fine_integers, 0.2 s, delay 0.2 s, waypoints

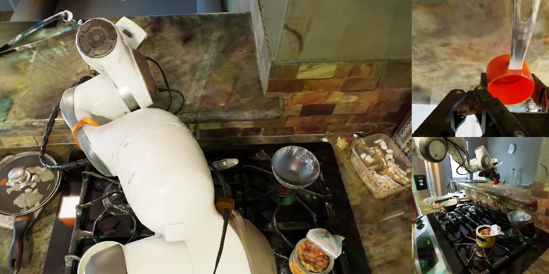R 858 199 243, 62 9 -78, -14 99 0, 51. Camera 150 -3 873, 61 -1 -79, -3 -100 -1
85824,19901,24341,-1713,24533,665,5134

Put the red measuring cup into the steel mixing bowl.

76150,5640,24394,413,26902,458,1110
